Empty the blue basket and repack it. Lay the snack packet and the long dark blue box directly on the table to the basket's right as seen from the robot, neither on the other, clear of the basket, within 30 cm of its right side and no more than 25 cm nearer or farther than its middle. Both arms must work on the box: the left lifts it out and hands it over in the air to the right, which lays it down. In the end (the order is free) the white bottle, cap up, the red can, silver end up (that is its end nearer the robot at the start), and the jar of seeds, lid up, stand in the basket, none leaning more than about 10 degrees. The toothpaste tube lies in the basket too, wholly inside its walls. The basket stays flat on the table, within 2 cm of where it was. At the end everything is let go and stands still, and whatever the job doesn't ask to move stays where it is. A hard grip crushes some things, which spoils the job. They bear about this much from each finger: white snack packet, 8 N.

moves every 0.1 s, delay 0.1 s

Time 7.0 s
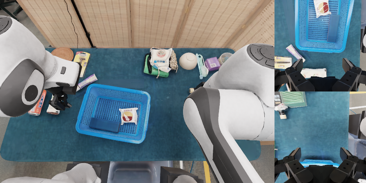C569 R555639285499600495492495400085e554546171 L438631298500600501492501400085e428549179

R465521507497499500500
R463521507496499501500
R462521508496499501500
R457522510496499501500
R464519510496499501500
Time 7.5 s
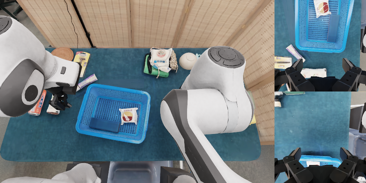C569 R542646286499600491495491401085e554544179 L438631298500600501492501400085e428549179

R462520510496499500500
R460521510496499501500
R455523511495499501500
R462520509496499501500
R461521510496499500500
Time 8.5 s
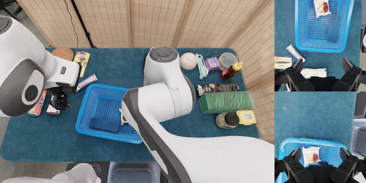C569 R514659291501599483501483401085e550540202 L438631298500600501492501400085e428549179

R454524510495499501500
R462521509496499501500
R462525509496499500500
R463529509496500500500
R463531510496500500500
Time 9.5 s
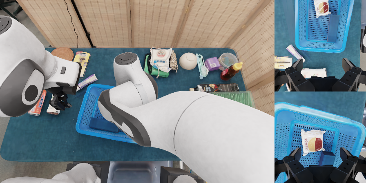C569 R492677294501597477505477403085e544545227 L438631298500600501492501400085e428549179

R489524506
R490522505
R491521504
R492519503
R493517503
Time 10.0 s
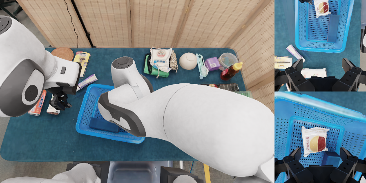C569 R489684295501597476505476403085e542548235 L438631298500600501492501400085e428549179

R494516503
R494515503
R494515503
R495513503
R496511503
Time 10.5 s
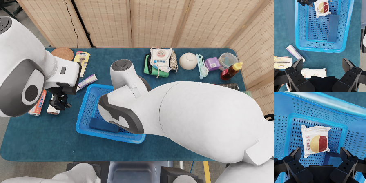C569 R488688295501597476505476403085e542549238 L438631298500600501492501400085e428549179

R497508503
R498507503
R498506503
R498505503
R498505502
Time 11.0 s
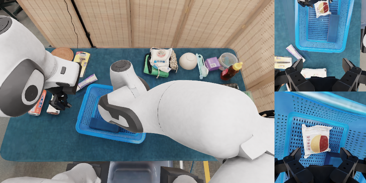C569 R487689295501597476505476403085e541550239 L438631298500600501492501400085e428549179

R499504502
R500502501
hold
hold
hold
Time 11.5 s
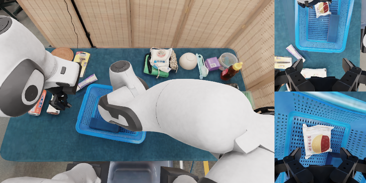C569 R487690296501597476504476403085e541551241 L438631298500600501492501400085e428549179

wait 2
R501512500
R501526500
R501535500
R501540498498500500500
R500536496
R499529496499500501500
R498518495
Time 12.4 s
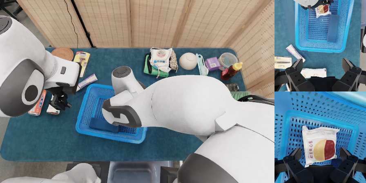C569 R487701295502597476504476403085e539555247 L438631298500600501492501400085e428549179

R499509493501500500500
R500504490503500500500
R501502488505500500500
R503504489510500500500
R505504490514500500500
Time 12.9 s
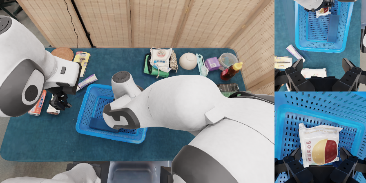C569 R486706294501598478505478402085e537557249 L438631298500600501492501400085e428549179

R507503491518500500500
R507500491519500501500
R508497491514500501500
R508494492508501500500
R508493494504501500491
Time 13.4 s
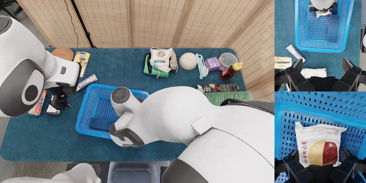C569 R485709292500600497506497400085e534556246 L438631298500600501492501400085e428549179

R507492498502501500491
R507493498501501500493
R507494496
R506495496
R504496497
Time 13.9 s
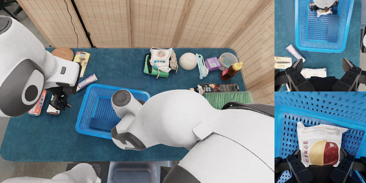C569 R486708292500600499505499400076e534555244 L438631298500600501492501400085e428549179

R502497499
hold
hold
hold
hold
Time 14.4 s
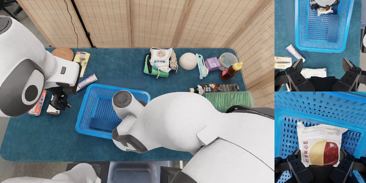C569 R487707291500600500505500400076e535553242 L438631298500600501492501400085e428549179

hold
R499486502
R499471503
R498464503
R501454502
R502449500499497499500
R503454498499497499500
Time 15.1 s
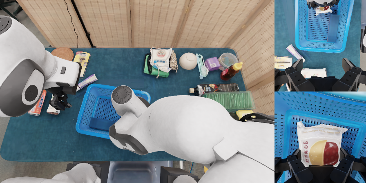C569 R486698294499600501502501400076e538550237 L438631298500600501492501400085e428549179

R509454496499497498500
R515454494499497498500
R514466493498497498500
R523469491
R531472488
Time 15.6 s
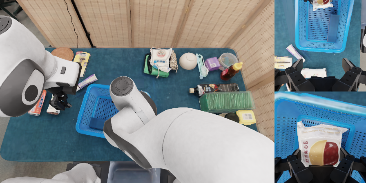C569 R489683295499600501503501400076e543544224 L438631298500600501492501400085e428549179

R539478485 L502515496497501499481
R544482484 L503529492494501497481
R546486483 L505543489490502496484
R548490482 L507552487489503494493
R549493482499498500500 L509555487489503493500
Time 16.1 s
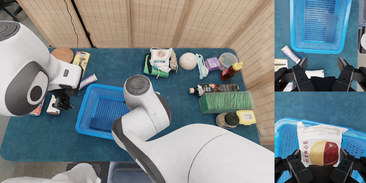C569 R502677292500600501503501400076e548541213 L438637296501600495492495400066e428548182

R550495481 L510555488489503493500
R536495485 L509540491492502494500
R533497486 L509540491492502494500
R533499487 L509541491492502494500
R537501487 L509547489491503493500
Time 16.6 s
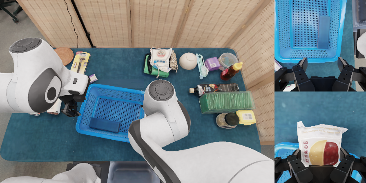C569 R518677287501600500503500400076e552540204 L440653292505598483489483402066e428544193

R537507488 L509552488490503494500
R534513489 L509555488491502494500
R529516491 L509553489492502495500
R523525493 L509553489493502495500
R518530495 L508550490495501496500
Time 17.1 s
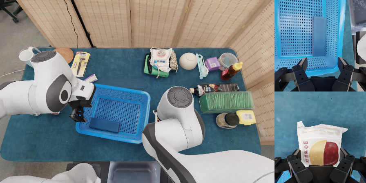C569 R530681283500600500502500400076e554540201 L442670288510596472486474405066e429541207

R513533497 L507546491497501497500
R508528499 L505534493498501497500
R506527501499497500500 L504529494
R505525503499497500500 L504525495
R505523504499497499500 L504523496
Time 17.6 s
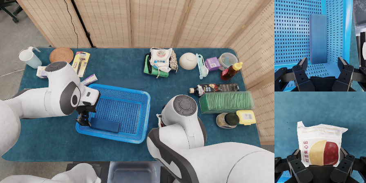C569 R535690281500600501502501400076e553540208 L444683285511594468484470406066e431540220

R504522503499497499500 L504521495
R503519503499497499500 L503518495
R502517503 L503516495
R502515503 L503515495
R501514504 L503515495
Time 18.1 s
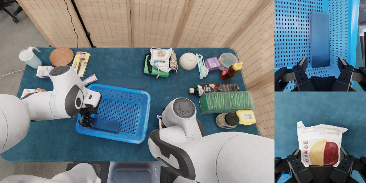C569 R536696281500600501503501400076e552541216 L444689285511594468484470406066e432541226

R501514504 L503515495
R501512504 L503512495
R500509504 L502509496
R500507504 L502506497
R499505505 L502505497
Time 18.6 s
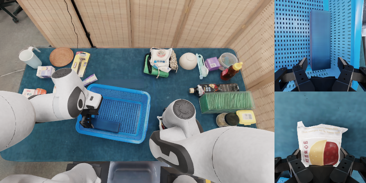C569 R537698280500600501504501400076e552542220 L444692284511594468484470406066e433541229

R499504505 L502504497
R499504505 L502504497
R499504505 L502504497
R499503505 L501503498
R499502503 L500502499
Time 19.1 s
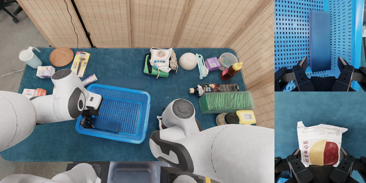C569 R537699281500600500505500400076e552542222 L445693284512594468483471406066e433541230

R500501502
hold
hold
hold
hold
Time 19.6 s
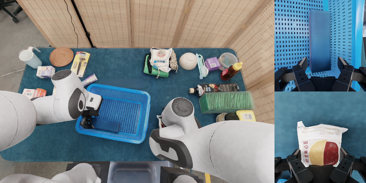C569 R537700282500600500505500400076e551543224 L445693283513594468483471406066e433541230

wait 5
R497510499 L500507499
R493521499 L500515498499500501500
R494528498 L500521497
R495533497 L500525496497501501500
R496527498 L500523497
R496519500 L500519499
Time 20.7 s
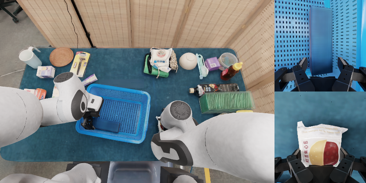C569 R536706281500600501505501400076e551545231 L444698282512594468483470406066e434542235

R495511502499500500509 L502515504501502500500
R495506503499500500509 L503513506504503499500
R495503503500500500507 L505511509509506498500
R496503502 L506510510514508497500
R496489500 L508508509514511497500
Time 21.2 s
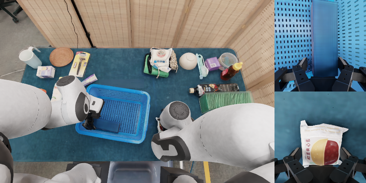C569 R536708281500600500505500400085e550547234 L445703284512595472480475405066e436544240

R498474500 L508507508511513497500
R499472499 L507504505507511498500
R502459500 L505503504504507499460
R505451499500500501500 L504502502502504500460
R506458497 L503501501501502500460
